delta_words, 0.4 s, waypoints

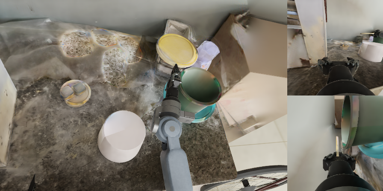R 305 642 550, 17 -1 99, 1 100 0, 14. L -216 769 120, 4 29 96, 100 -2 -3, 103. Camera 857, 21 84 50, 97 -25 0

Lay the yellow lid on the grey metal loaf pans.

R right 11 down 20 away 46 tipnear 1 cw 1 close 14
